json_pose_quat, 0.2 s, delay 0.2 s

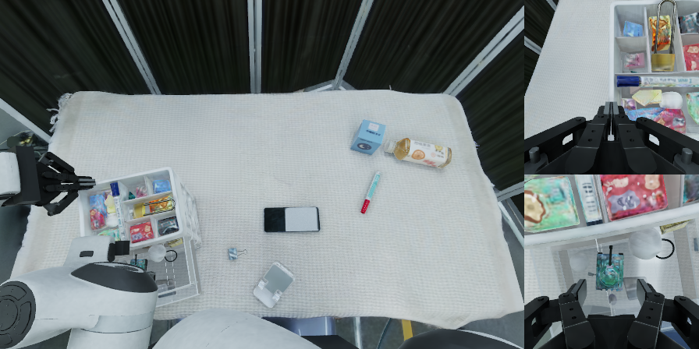R 266 241 173, 14 1 -99, 3 -100 0, 58. L 457 335 263, 31 -43 -85, -95 -21 -24, 1. Camera 243 -39 851, 36 -1 -93, -2 -100 1
{"right": {"position": [0.266, 0.241, 0.173], "rotation": [0.002, -0.997, -0.014, -0.071], "gripper": 0.058}, "left": {"position": [0.457, 0.335, 0.263], "rotation": [0.062, 0.729, -0.627, 0.267], "gripper": 0.001}}

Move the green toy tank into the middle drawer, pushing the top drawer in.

{"right": {"position": [0.265, 0.243, 0.163], "rotation": [0.011, -0.997, -0.014, -0.071]}, "left": {"position": [0.454, 0.335, 0.259], "rotation": [0.067, 0.730, -0.625, 0.268], "gripper": 0.000}}
